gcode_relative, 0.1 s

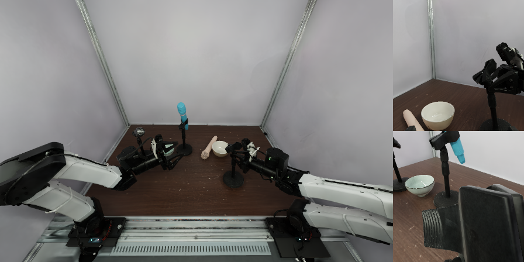R 250 -184 184, 71 67 -21, 69 -73 -2, 24. L 220 81 249, 41 -89 18, -91 -42 0, 73. Camera -187 11 670, 79 -2 -62, -1 -100 2

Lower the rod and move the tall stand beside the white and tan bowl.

T1 G91 G1 X-1.6 Y6.9 Z-1.0 A0.3 B0.0 C1.7 S0.0
T2 G91 G1 X0.0 Y0.0 Z0.0 A0.0 B0.0 C0.0 S74.4
